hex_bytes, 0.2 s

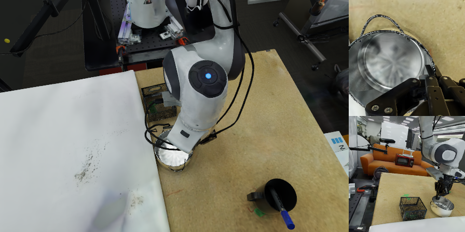R 56 656 244, -1 100 0, 99 1 15, 5. Camera 701, 0 88 47, 100 0 0

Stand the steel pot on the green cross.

7FC7FF7A68027FD807FF4
